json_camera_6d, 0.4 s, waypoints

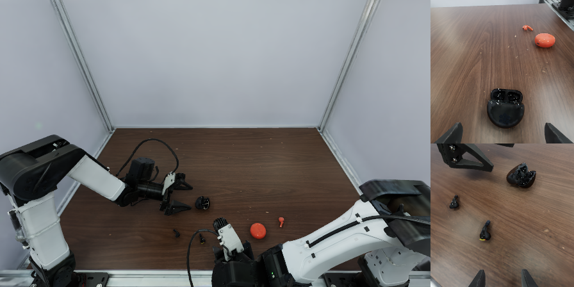R 15 299 589, -44 0 90, 86 -30 42, 34. L -94 189 716, 93 25 27, 3 67 -74, 78. Camera 655, -1 -77 -64
{"right": {"position": [0.015, 0.299, 0.589], "rotation": [-0.263, -0.955, -0.134, 0.858, -0.295, 0.420], "gripper": 0.034}, "left": {"position": [-0.094, 0.189, 0.716], "rotation": [0.366, -0.698, -0.615, 0.032, 0.670, -0.742], "gripper": 0.078}}

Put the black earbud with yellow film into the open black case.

{"right": {"position": [-0.023, 0.297, 0.598], "rotation": [-0.268, -0.934, -0.237, 0.819, -0.350, 0.454], "gripper": 0.034}, "left": {"position": [-0.075, 0.202, 0.729], "rotation": [0.380, -0.699, -0.606, -0.010, 0.652, -0.758], "gripper": 0.079}}
